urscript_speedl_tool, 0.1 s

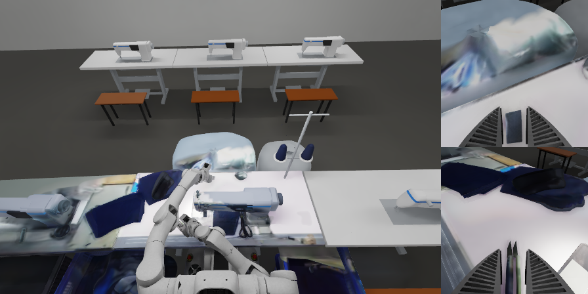R -281 1253 474, -57 68 47, 64 0 77, 38. L -99 1291 829, 23 83 51, 92 -1 -40, 38. Camera 1319, -2 75 66, 100 2 0

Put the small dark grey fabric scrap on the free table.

speedl(in_tool([0.000, 0.000, 0.000, 0.00, 0.00, 0.00]), a=5) # right
rq_move(171) # right
speedl(in_tool([-0.015, 0.001, 0.000, 0.00, 0.00, 0.00]), a=5) # left
rq_move(175) # left
